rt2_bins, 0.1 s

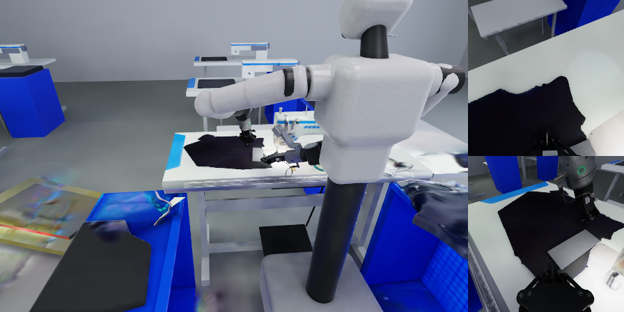R 299 238 33, 62 64 -45, 71 -70 0, 0. L 503 276 14, 41 -20 -89, -42 -91 0, 0. Camera -759 459 645, 87 -7 -48, -8 -100 0

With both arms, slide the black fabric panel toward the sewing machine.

0 127 128 128 130 126 130 255 128 128 128 128 128 128 255
